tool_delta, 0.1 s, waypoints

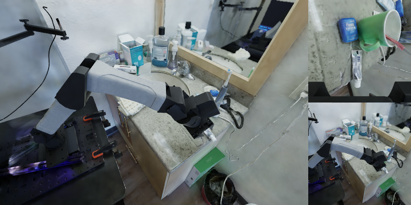R 211 442 292, 54 74 40, 70 -66 28, 37. Camera 518, 1 70 71, 100 -1 0

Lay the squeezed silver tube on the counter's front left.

R501496503501501500500
